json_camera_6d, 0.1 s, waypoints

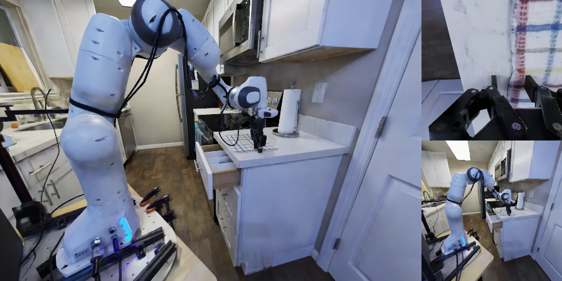R 244 43 769, 12 93 35, -11 -33 94, 44. Camera 324, -2 -94 -34
{"arm": {"position": [0.244, 0.043, 0.769], "rotation": [-0.986, 0.156, -0.063, -0.113, -0.333, 0.936], "gripper": 0.044}}

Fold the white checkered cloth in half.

{"arm": {"position": [0.239, 0.045, 0.769], "rotation": [-0.985, 0.160, -0.064, -0.116, -0.335, 0.935], "gripper": 0.006}}
